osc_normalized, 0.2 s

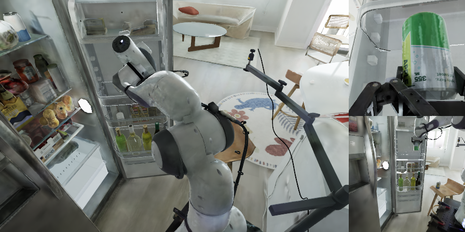R 655 -394 1284, 39 -58 -71, 83 56 -1, 67. Camera -34 215 1778, 46 -59 -67, -79 -61 0

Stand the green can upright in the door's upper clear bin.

[0.107, -0.121, -0.162, 0.000, 0.000, 0.000, 0.41]
